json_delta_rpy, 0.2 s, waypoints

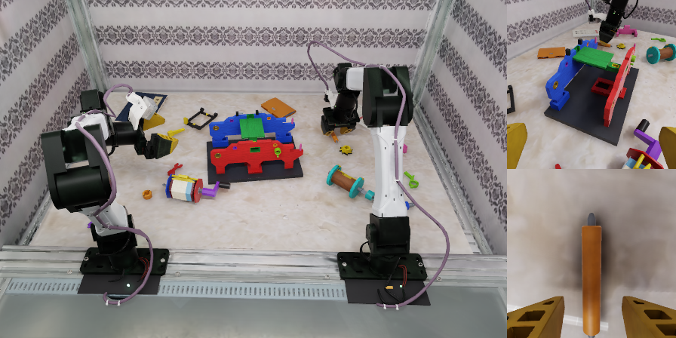R 487 -254 25, 25 5 -97, 19 -98 0, 39. L 269 225 189, 48 -83 -29, -86 -50 0, 92. Camera -534 -14 820, 73 2 -69, 2 -100 0

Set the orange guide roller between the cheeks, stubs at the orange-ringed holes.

{"right": {"position": {"x": -1.8, "y": 0.9, "z": -9.0}, "rotation": {"roll": 0.1, "pitch": 0.5, "yaw": 0.5}, "grip": 0.41}, "left": {"rotation": {"roll": -0.1, "pitch": 0.1, "yaw": 0.0}, "grip": 1.00}}
